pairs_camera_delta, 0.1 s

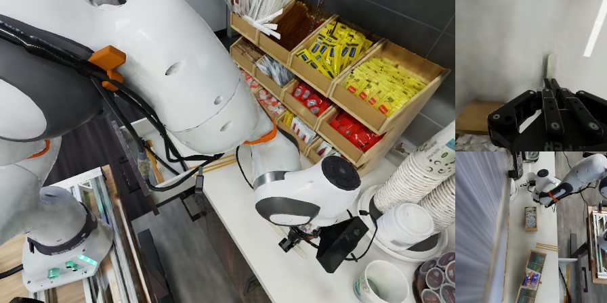R 176 245 683, -3 62 78, -76 50 -42, 8. Camera 708, 0 -63 -78

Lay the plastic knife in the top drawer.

position x=-20 y=-71 z=-49 rotation rx=-0.1 ry=+0.2 rz=-0.5 grip=-7
